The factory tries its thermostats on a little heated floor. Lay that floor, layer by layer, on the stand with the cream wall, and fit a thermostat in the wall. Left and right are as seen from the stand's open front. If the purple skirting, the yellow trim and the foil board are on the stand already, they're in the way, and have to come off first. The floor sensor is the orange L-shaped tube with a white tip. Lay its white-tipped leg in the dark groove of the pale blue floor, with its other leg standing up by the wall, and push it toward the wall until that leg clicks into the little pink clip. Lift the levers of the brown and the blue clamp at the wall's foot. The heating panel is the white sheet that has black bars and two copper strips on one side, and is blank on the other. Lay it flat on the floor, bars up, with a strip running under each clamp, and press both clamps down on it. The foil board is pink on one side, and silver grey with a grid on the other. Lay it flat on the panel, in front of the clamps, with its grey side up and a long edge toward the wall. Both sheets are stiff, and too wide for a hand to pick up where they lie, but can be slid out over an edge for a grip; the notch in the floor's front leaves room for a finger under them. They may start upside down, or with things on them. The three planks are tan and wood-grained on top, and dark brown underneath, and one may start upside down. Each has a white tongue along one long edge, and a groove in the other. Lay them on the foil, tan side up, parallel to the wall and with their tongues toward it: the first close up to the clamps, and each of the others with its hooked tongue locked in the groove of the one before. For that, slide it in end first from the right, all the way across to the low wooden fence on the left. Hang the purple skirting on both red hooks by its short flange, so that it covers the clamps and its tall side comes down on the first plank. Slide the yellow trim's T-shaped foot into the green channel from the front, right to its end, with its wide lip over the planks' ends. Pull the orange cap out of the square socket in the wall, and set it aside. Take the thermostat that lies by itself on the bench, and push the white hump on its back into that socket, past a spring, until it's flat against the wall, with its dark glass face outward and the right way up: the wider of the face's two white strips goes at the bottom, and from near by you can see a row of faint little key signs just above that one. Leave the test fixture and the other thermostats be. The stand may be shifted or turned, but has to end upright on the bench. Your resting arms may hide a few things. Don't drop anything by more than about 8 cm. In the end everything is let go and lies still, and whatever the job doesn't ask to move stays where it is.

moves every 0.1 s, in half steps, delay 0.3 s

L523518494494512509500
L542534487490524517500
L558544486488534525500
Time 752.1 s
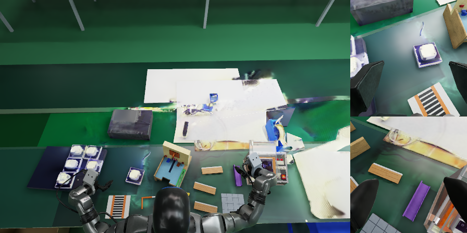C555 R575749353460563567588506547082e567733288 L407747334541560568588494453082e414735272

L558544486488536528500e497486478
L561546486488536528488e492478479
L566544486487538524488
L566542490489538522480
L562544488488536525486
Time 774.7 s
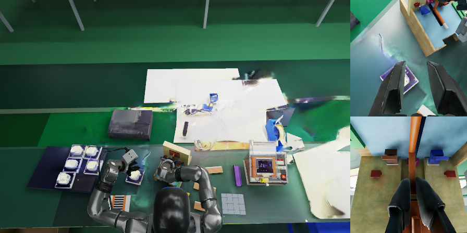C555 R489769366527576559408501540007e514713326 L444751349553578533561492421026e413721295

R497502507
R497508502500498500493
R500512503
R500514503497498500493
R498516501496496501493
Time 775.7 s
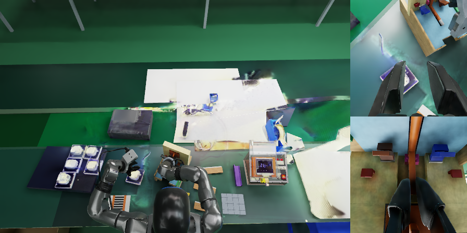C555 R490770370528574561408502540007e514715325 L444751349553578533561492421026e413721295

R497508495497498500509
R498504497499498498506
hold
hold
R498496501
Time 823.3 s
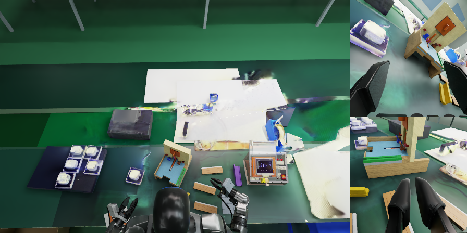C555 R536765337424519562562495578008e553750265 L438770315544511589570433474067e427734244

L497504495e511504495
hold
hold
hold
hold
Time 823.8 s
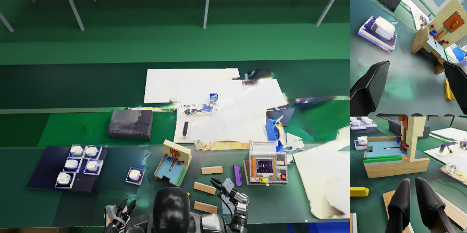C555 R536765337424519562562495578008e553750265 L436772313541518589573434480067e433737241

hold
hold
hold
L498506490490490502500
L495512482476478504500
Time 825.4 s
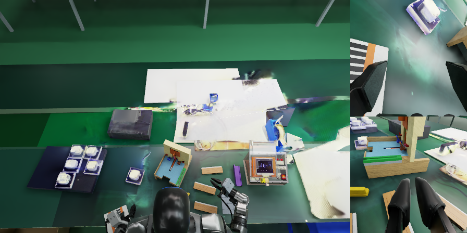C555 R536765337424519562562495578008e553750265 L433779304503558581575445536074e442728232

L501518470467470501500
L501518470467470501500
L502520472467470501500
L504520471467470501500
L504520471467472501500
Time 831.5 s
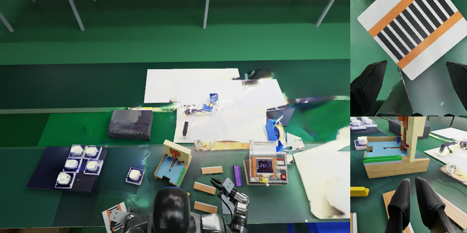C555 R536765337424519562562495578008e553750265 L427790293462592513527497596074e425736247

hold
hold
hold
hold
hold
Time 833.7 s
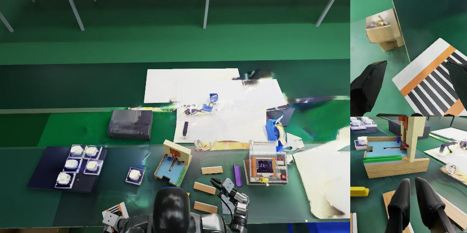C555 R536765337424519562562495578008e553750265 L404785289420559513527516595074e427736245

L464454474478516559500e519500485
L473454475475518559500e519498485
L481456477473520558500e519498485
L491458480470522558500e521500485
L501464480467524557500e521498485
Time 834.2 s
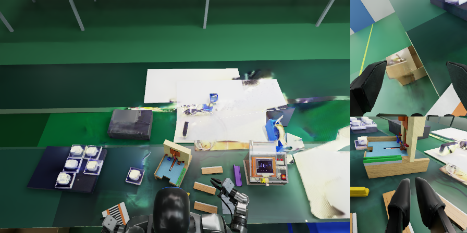C555 R536765337424519562562495578008e553750265 L395777284404523517525538589074e431736242

L509470481465526554500e521498485
L516476484462526551500e520496486
L523484484462528546500e521496485
L529492485459528543500e521496485
L533500484459530539500e521494485
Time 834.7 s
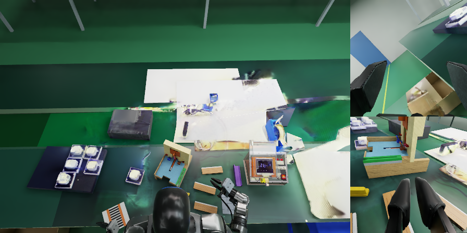C555 R536765337424519562562495578008e553750265 L394769280406489533519565574074e435736239

L537506484458530534500e520494486
L541514481457530530500e520494486
L542520480458530527500e519494489
L544524479458528524500e519494489
L544526476461528520500e518494490
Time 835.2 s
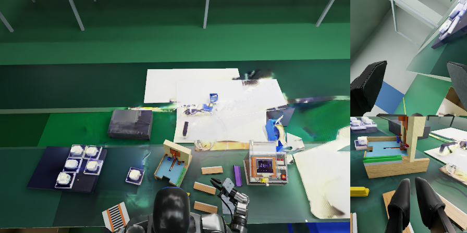C555 R536765337424519562562495578008e553750265 L401769278422476558511586550074e440736237

L544528472463526516500e518494490
L543530470465524512500e516494491
L541528469466522511500e516494491
L537526469470520509500e514492492
L534524469473516507500e513492494
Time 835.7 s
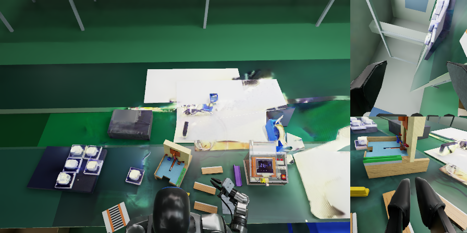C555 R536765337424519562562495578008e553750265 L410774275441484579505597524074e443736235

L528522470476514504500e510494493
L525518473480510502500e510492493
L519514475484508501500e510494493
L512510479487504502500e508494494
L506506481491500501500e505494497
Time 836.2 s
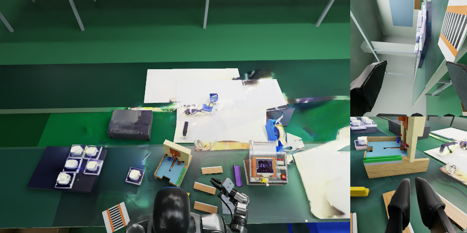C555 R536765337424519562562495578008e553750265 L417779271453495588502600507074e445735235

L504502485493498500500
L501502484493498500500
L500502486494498499500
L500504486494498499500
L499502488
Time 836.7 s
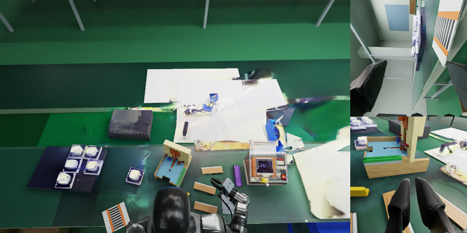C555 R536765337424519562562495578008e553750265 L419780270456499590502600502074e446735234

L500500493
hold
hold
hold
Le472494505
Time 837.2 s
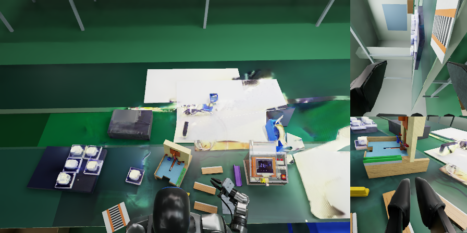C555 R536765337424519562562495578008e553750265 L419781268456501590502600500074e446735234

hold
hold
L506502501
L501500504
L498498504
L500498503
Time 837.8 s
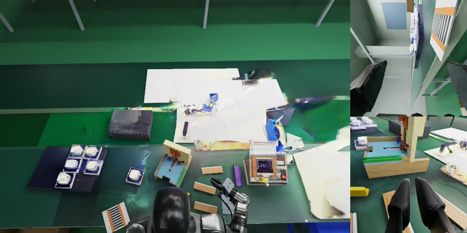C555 R536765337424519562562495578008e553750265 L419781267455501589502600499074e443734234

hold
hold
hold
hold
hold
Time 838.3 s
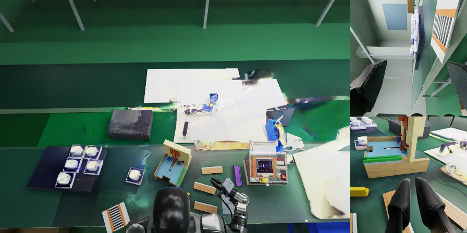C555 R536765337424519562562495578008e553750265 L419780268456501590502600500074e443733234

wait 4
L500460500
L500422500
L499434506
L499470516506500501500
L500496510
hold
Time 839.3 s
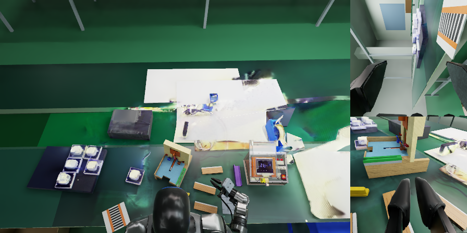C555 R536765337424519562562495578008e553750265 L419773266456503590502600498074e443726231

hold
hold
L498506501e501508502
L497520502501502502500e506526505
L497538502e512546511
L500550500e517556517
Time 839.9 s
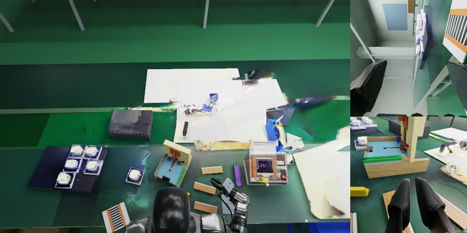C555 R536765337424519562562495578008e553750265 L419770268456501590502600499074e443724231

L503550498e517552520
L504538495499500498500e513538515
L504518495e506516508
L502506496
hold
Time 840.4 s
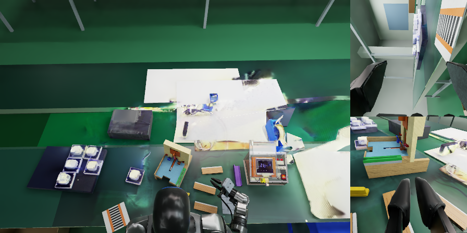C555 R536765337424519562562495578008e553750265 L419779269455500590501600501074e446733233

hold
hold
L502500503
hold
hold
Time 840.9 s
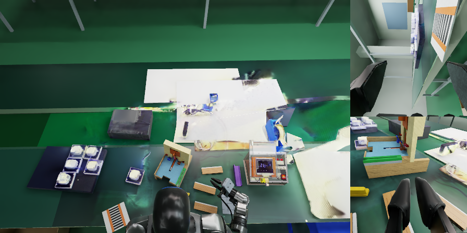C555 R536765337424519562562495578008e553750265 L419781268455501589501600500074e446734234

L498498514489496488500
L493498529478490476500
L489494540475484471500
L488494545475482471500
L488498542474482470500
L490500541474482470500
L491504543474480470500
L491504543474480470500
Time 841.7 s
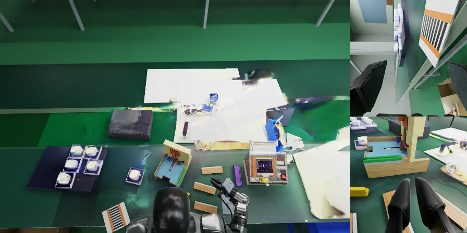C555 R536765337424519562562495578008e553750265 L419781274452526584521596483074e448725230

L493504542474480470500
L493504539472480471500
L493506539471482469500
L494504541473482468500
L494504541473482468500
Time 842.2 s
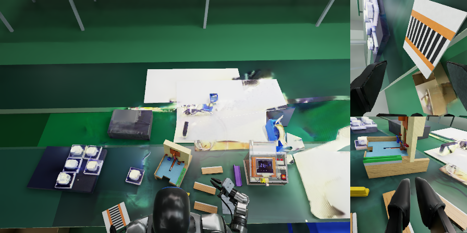C555 R536765337424519562562495578008e553750265 L419783282452555568546582467074e449722229

L496504539472480471500
L496506537472480471500e461572542
L497506534469480470500
L493502532470480472500
L493502529470480472500
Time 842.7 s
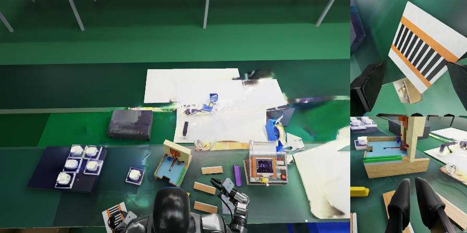C555 R536765337424519562562495578008e553750265 L419786292462579548568559457074e443730233

L498506526471478469500
L500508527468478469500
L503510525471478469500
L505510521476480473500e468508573
L504508517481484477500e482506554
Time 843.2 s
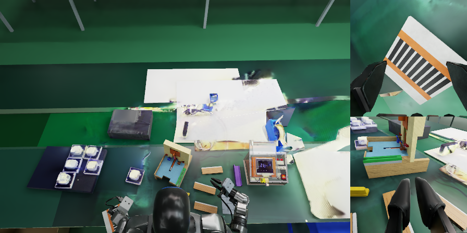C555 R536765337424519562562495578008e553750265 L418787301477594525583532455074e428742250

L499500516491490487500
L497496517493492490500
L501496522495494489500
L501498526494494487500
L502500523494492487500
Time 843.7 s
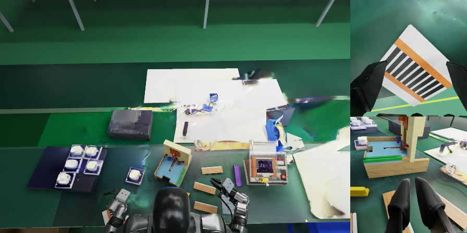C555 R536765337424519562562495578008e553750265 L419789304492599506591510461074e421743265

L502498523494492487500
L501496519496494491500
L501494516
L502492513
L501490516
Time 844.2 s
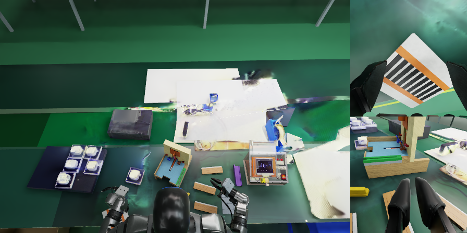C555 R536765337424519562562495578008e553750265 L419790307499600498594500465074e419743271

L501490516507500500500
L501490516507500500500
L501492512
L500494510
L499496506
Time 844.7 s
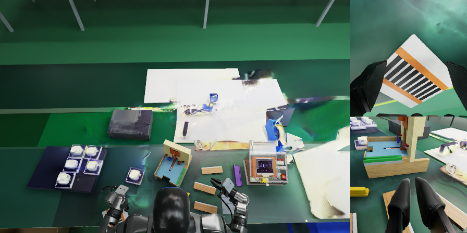C555 R536765337424519562562495578008e553750265 L419790307501600496594498466074e419742272

hold
hold
hold
hold
L497516500
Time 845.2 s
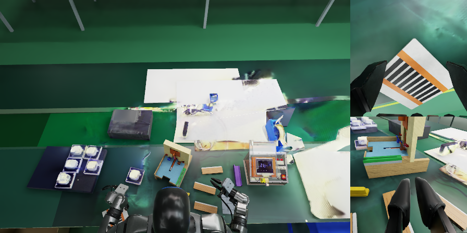C555 R536765337424519562562495578008e553750265 L419789309501600498594498466074e419743273

L496530498
L497534495498498501500
L497528495
L498516497
L499508498
L496504491498500501500
L493506483
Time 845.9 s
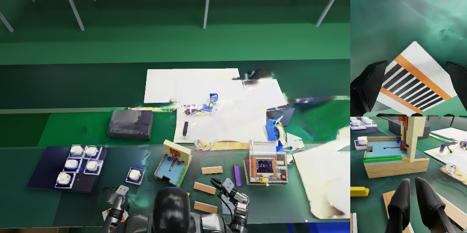C555 R536765337424519562562495578008e553750265 L419794308502600498594498467074e421745272

L490506482497490500500
L490504490497480500500
L496506491497482500500
L500506493497490500500
L503506493
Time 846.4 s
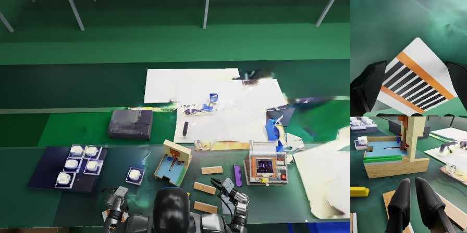C555 R536765337424519562562495578008e553750265 L418795307501600498595498469074e422745271

L503506493
L503494498
L503482500
L503474508500502500500
L504470512
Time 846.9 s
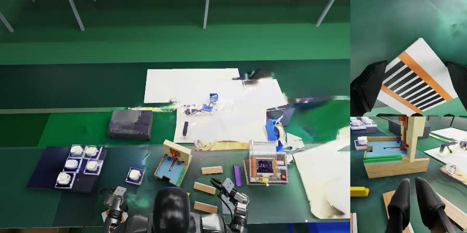C555 R536765337424519562562495578008e553750265 L417795307501600498597499474075e421745271

L504480509
L499490506
hold
hold
hold
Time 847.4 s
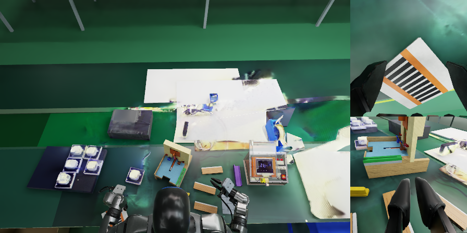C555 R536765337424519562562495578008e553750265 L417790308501600497597498475075e419743273

L501498504e500500500
L504496512503506498500e499498506
L508494521504512495500e495496511
L516492530503518490500e492492520
L520490539505522489500e490488527
L525488543505526487500e487484531
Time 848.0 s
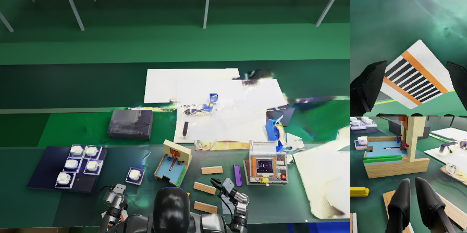C555 R536765337424519562562495578008e553750265 L418789309501600498596498473075e419743274

L530482550507530483500e487480534
L536476555509532481500e488476538
L541470559512532479500e488472538
L544464559514532478500e488468538
L549456559516530477500e489464537
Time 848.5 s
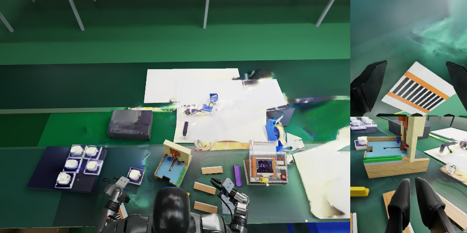C555 R536765337424519562562495578008e553750265 L421785319509600503589494455075e417739280

L551448559519528475500e490462534
L553442558520526473500e492460530
L553436555522524472500e492460527
L551432552522520472500e494460523
L548430547524516471500e495462518
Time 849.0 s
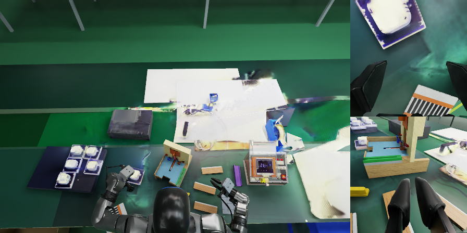C555 R536765337424519562562495578008e553750265 L430775333524596513575490435075e414731288

L545428544523512474500e495464513
L542428539523510474500e497466510
L539432534520506476500e497470507
L531442527517504479500e498476504
L525452522515502482500e500482503
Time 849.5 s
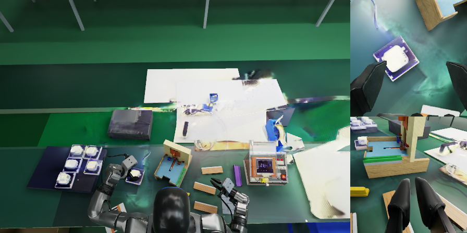C555 R536765337424519562562495578008e553750265 L439761344542587524564490424075e413723293

L515468514511502488500e498490501
L509478509507500493500e500496500
L506484508505500494500
L503486508504500495500
L505486507
